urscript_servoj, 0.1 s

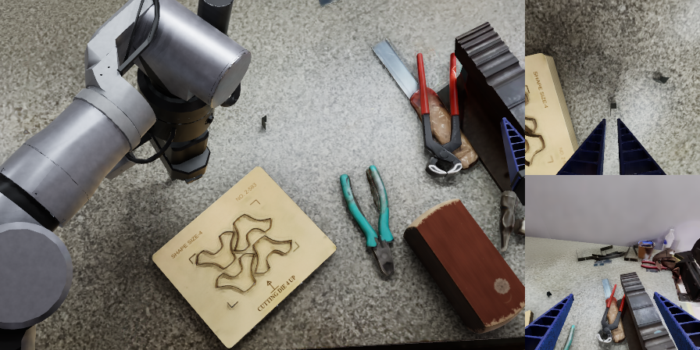R joints -10 -55 -40 -136 -70 71 -76, 441 -315 257, 92 28 -28, 28 -96 -3, 103. L joints -111 32 -97 -46 113 94 -67, 462 127 56, -13 22 -97, 87 50 0, 17. Camera 200 6 819, 30 -1 -95, -3 -100 0
servoj([-0.1792, -0.9661, -0.6897, -2.3816, -1.2178, 1.2431, -1.3246]) # right
rq_move(0) # right
servoj([-1.9401, 0.5561, -1.6985, -0.8035, 1.9744, 1.6465, -1.1762]) # left
rq_move(214) # left

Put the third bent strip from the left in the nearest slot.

servoj([-1.9017, 0.5456, -1.7108, -0.8222, 1.9652, 1.6015, -1.1914]) # left
rq_move(212) # left
